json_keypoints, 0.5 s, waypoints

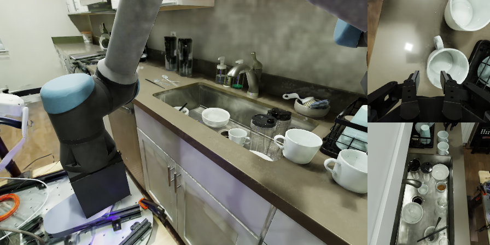R 452 -531 118, 10 4 -99, 94 33 11, 35. Camera -41 -499 362, 54 68 -50, 78 -63 0
{"arm": {"points": [440.2, -536.2, 237.4, 426.0, -540.3, 115.1, 477.8, -521.7, 121.0]}}

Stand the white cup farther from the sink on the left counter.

{"arm": {"points": [440.6, -538.8, 230.7, 426.0, -543.1, 108.4, 478.3, -524.5, 114.3]}}
